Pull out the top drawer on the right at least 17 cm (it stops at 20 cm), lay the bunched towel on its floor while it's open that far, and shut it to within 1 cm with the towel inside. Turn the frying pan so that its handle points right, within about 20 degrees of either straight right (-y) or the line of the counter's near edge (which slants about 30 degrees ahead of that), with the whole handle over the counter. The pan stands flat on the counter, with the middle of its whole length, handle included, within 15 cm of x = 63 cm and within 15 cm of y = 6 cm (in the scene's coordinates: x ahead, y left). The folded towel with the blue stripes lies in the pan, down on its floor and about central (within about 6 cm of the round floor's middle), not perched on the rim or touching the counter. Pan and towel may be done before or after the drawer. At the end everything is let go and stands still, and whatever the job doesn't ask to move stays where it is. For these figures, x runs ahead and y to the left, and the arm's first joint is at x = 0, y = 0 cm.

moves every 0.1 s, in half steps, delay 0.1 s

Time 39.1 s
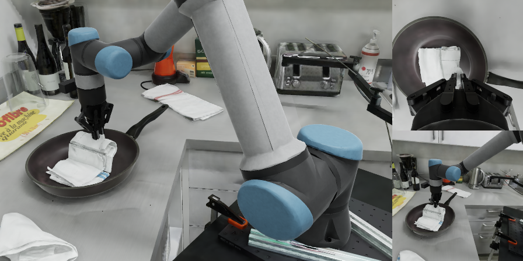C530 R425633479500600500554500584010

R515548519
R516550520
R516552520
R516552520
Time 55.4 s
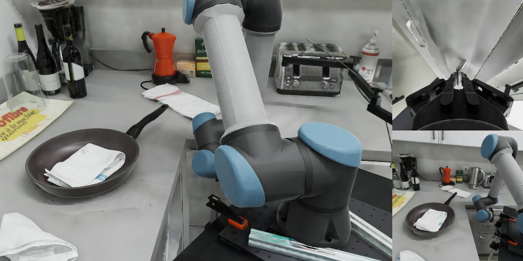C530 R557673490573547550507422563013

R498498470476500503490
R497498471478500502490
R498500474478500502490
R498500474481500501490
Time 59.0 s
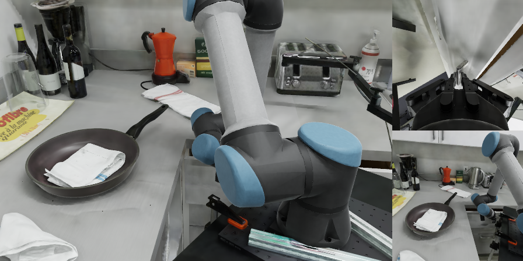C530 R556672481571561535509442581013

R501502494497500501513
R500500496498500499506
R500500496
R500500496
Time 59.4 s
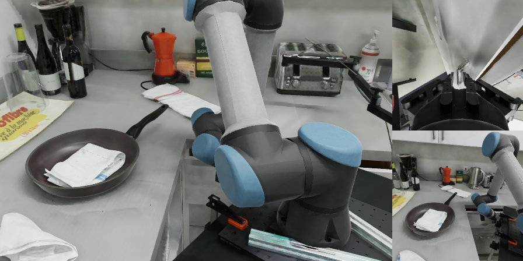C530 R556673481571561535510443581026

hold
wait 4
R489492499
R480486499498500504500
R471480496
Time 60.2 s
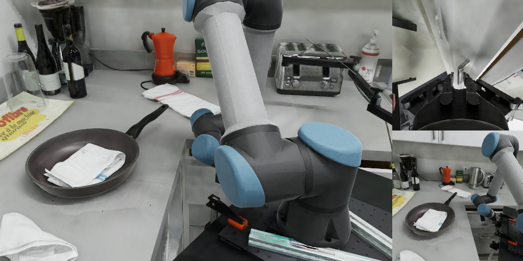C530 R556672480572561534509443582026

R463476496499498506500
R461474497499498506500
R458472498499496506500
R466476500
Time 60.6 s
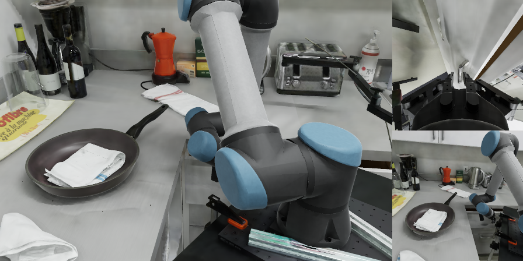C530 R552670479570563534510444582026

R465476506498496508500
R465476511495494513500
R462476516493492517500
R460474519491490520500
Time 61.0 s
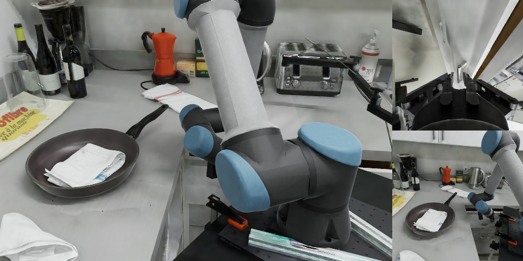C530 R548667479567566534510446584026

R465478520493490517500
R464480521494490520530
R464482524493488521530
R462482525492488523530
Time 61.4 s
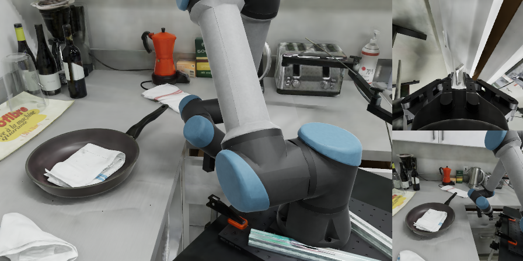C530 R543665481561572535511450586026

R461482527491488525530
R458482527490488527516
R456484526492488527500
R455484528492486527500
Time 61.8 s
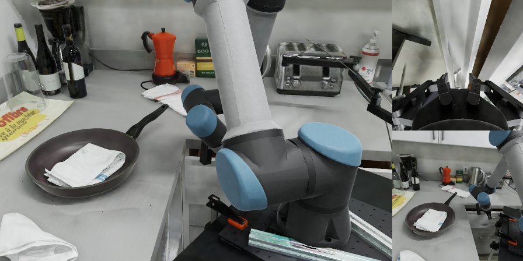C530 R539663483552578534511454588056

R455484528492486527500
R458490532492486527500
R459496535491488529500
R460500537491488529500
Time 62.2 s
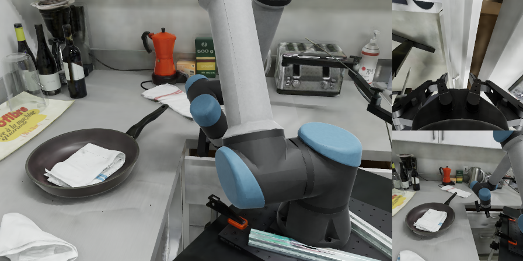C530 R533662486540585533511460591056

R470502531495490522500
R482510529496494516500
R493520526499496511500
R503528524499498506500
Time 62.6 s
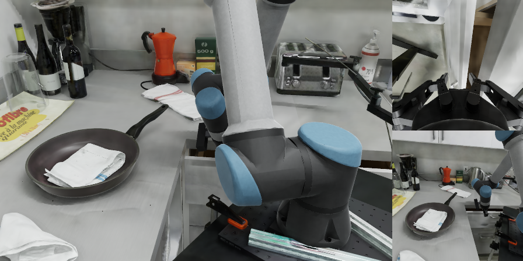C530 R530663489531590532511463592056

R507536524
R510540524
R510542524501498503500
R509536521
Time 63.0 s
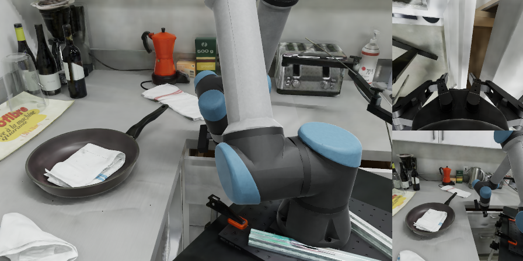C530 R531667491530590532511464593056

R507526513
R504516505499500502500
R501508498
R499504493498500504500
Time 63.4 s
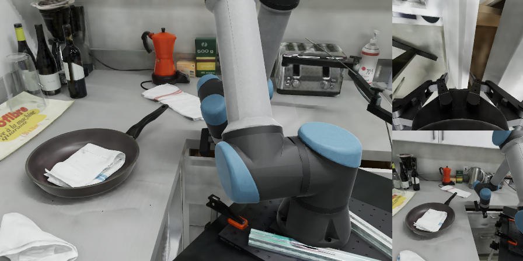C530 R531671492529590532511464593056

R499502488
R499502486
R499500486496500503500
R499498486
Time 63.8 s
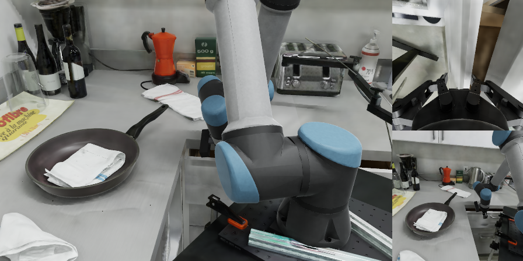C530 R531671491528591531511465593056

R499498481496498503500
R497498476495498504500
R495498468493498505500
R493496462490498506500
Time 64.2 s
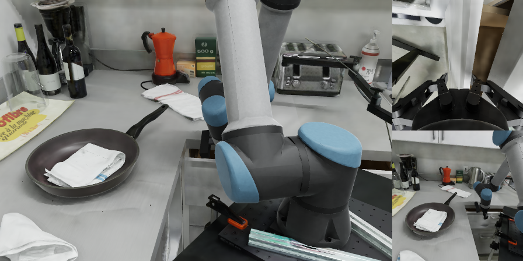C530 R531671489527592530511467594056

R491496457489498508500
R489496453487498507500
R489496453486498509500
R487496452486500509500
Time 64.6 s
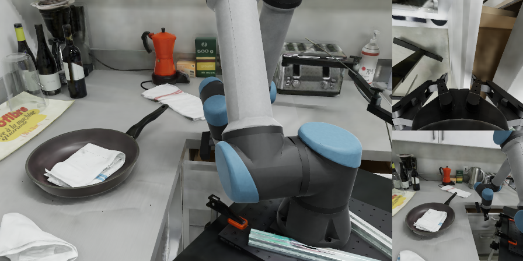C530 R530671484525593526511471595056

R487496452486500509500
R487494452488500509500
R487494452489498508500
R487494452489498508500
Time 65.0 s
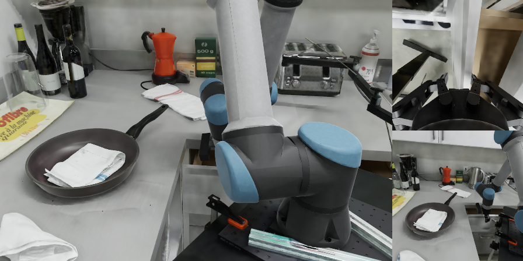C530 R528671477521596520512477597056

R487494452489498508500
R487494452486498509500
R487494452486498509500
R487496452486498509500
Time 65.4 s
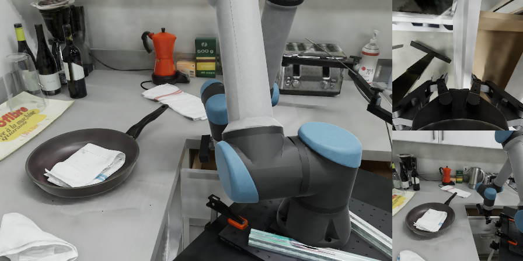C530 R527670471518597515511483598056

R490496460490500506500
R491496466493500505500
R492496473
R493496480
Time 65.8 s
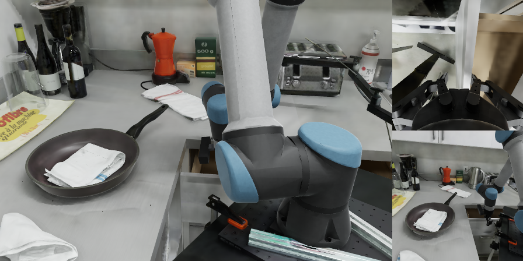C530 R526670466516598511512487598056

R494496486
R495496493
R496486500496498507500
R495474504493498512500
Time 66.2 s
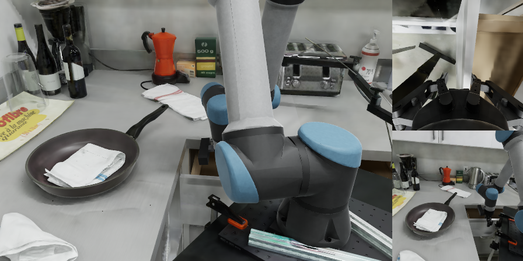C530 R526670464516598510512488599056

R493464508489498517500
R494460511488498518500
R492456514488500518529
R492454514489500517529
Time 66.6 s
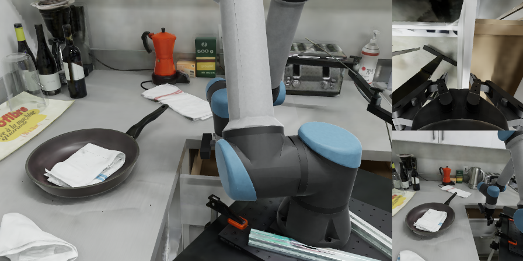C530 R525667464510599506511493599056

R491452516490500515529
R491450516490500515529
R492454514493500512515
R491454513495500509500
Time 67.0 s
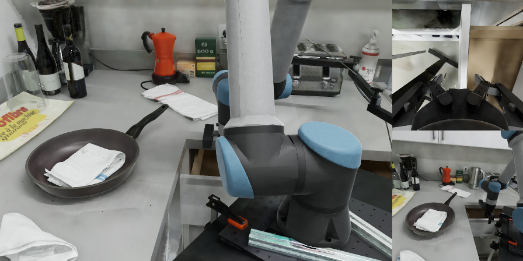C530 R524662465504600501512499599085

R491454513499500506500
R491452513
R491450513
R491448513
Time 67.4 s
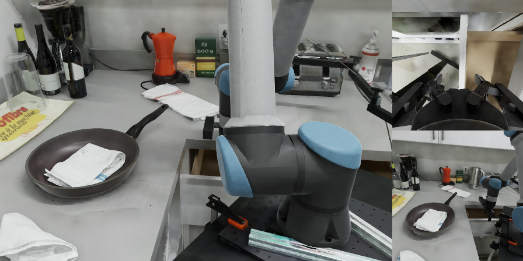C530 R523656466501600499512501599085

R489448512
R490456510
R490456510
R490456510
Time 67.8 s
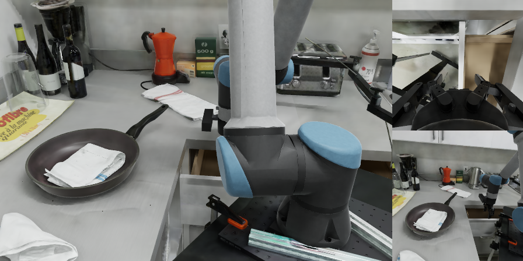C530 R522650467501600499512501599085

R489452512
R487450511
R487448511
R487448511
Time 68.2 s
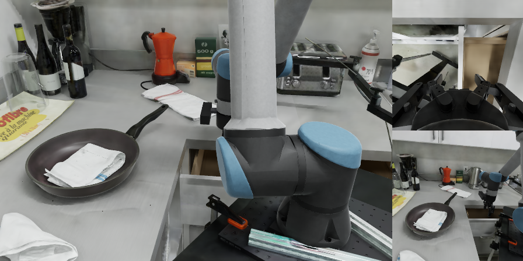C530 R521646468501600499512501599085

R490456510
R493466510
R493478508
R496486507
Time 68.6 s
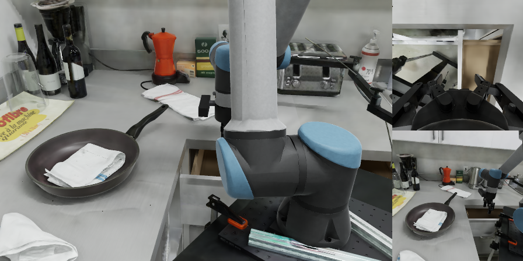C530 R520641468501600499512501599085

R497492505
R497494505
R497494505
R497496505
R498496504
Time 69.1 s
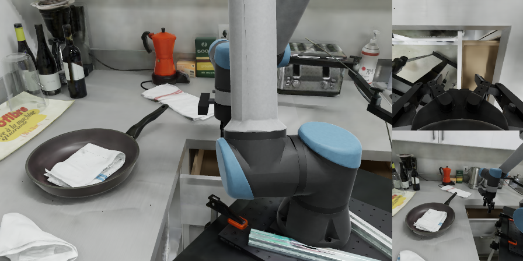C530 R519640469501600499512501599085

hold
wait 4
R497502501497496501500
R489500503497488501500
R473498508499476502500
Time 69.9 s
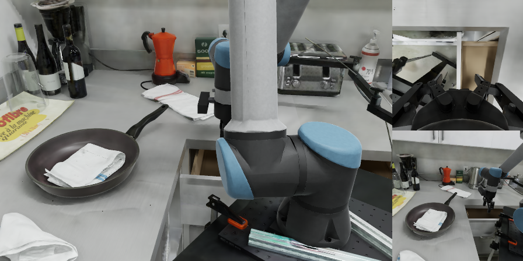C530 R519639469500600499511501599085

R453494511499460502500
R430492512500444500500
R407488513500428500500
R381486511500412500500
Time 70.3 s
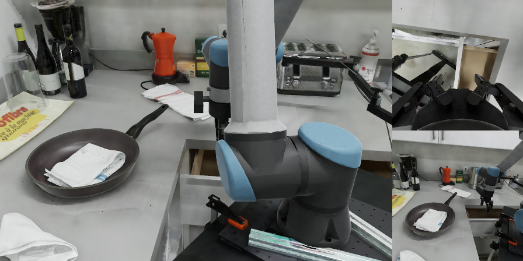C530 R514639471500600499497501600085

R359484504500398500500
R337482494498384499500
R319478482498374499500
R302476464498364499500
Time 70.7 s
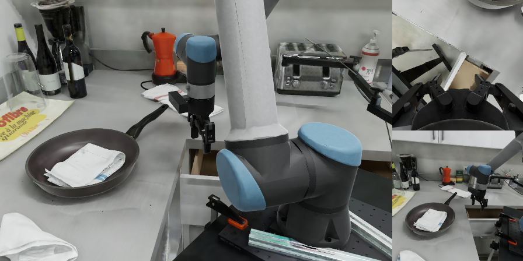C530 R498636472500600500457500590085

R290476444500356500500
R279474422500352500500
R274474397500348500500
R273474373500346500500
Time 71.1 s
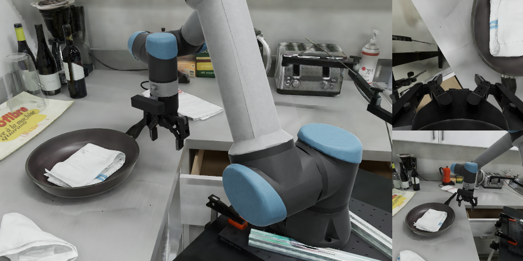C530 R473633466500600500414500552085

R328480394500382500500
R333480376500382500500
R338480358500380500500
R333478333500372500500
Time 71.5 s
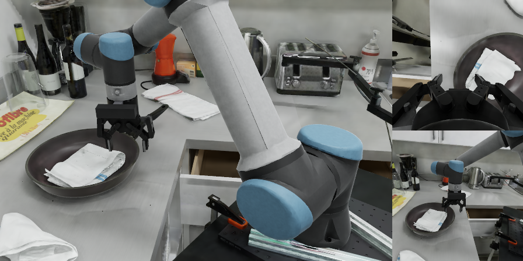C530 R449630453500600500400500498085

R334478311498366499500
R344478296499366497500
R361480289501370498500
R381482291501378498500
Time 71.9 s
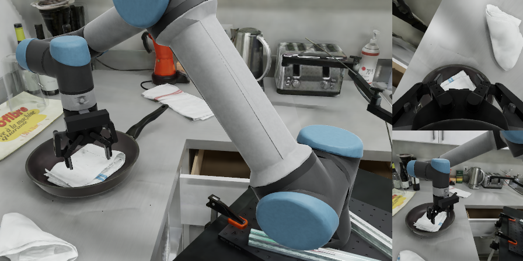C530 R427626428500600500420500441085

R400484301500388500500
R421486317500402500500
R440490341500418500500
R457492370500434500500
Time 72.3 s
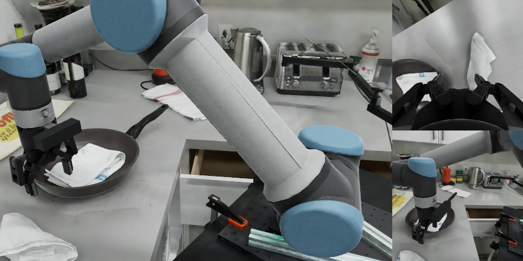C530 R415623405500600500454500411085

R472496405501452498500
R482500440499470497500
R491502466499482497500
R495504484499492497500
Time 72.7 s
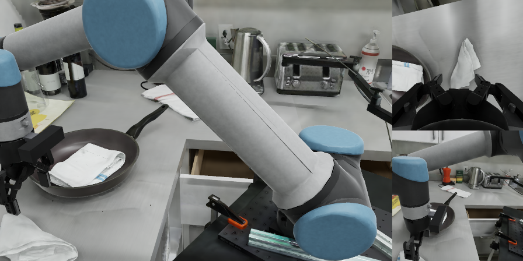C530 R411622394500600500471500404085

R499506493
R499506497
R501506498
R500506500
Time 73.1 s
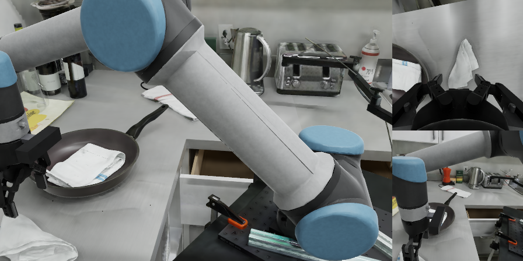C530 R411622393500600500473500404085

R500504500
hold
hold
hold
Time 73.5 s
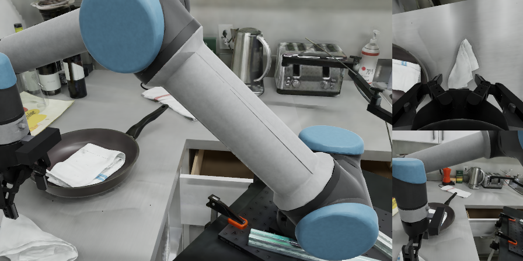C530 R411623393501600500473500404085

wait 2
R506508494
R508518489
R511528483501502503500
R513534480
R515536476
R515536476
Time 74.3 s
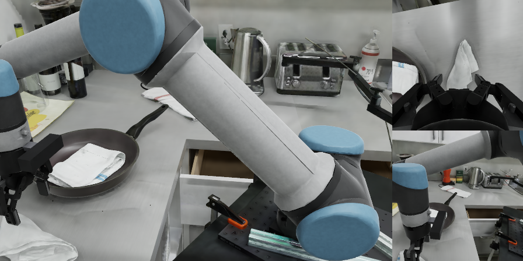C530 R413627391500600500472500404085

R512528482
R511528483500504500500
R511530483
R513534484
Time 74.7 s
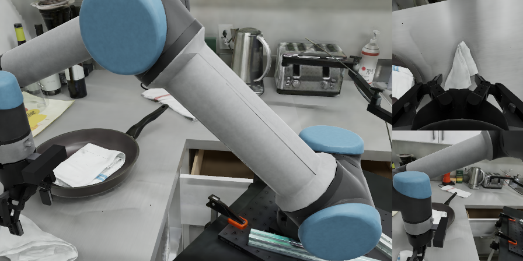C530 R414631389500600500472500404085

R514540483
R515542481500504500500
R515542481
R511544483
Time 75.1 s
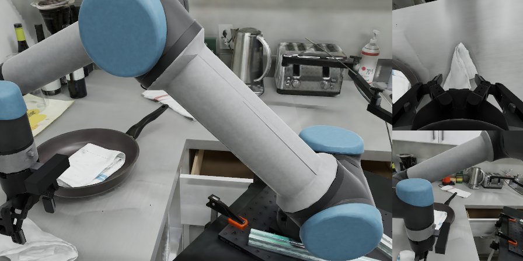C530 R415634387500600500471500404085

R508548489
R507550492
R505552496
R504552497
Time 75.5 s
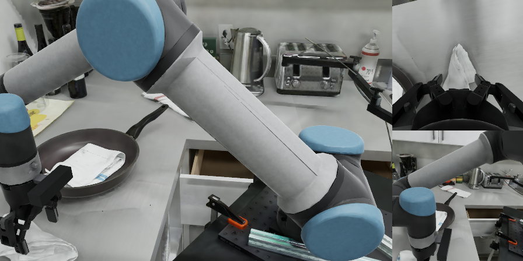C530 R416640386500600500470500405085

R504552497
R504546497
R504540497
R503530499
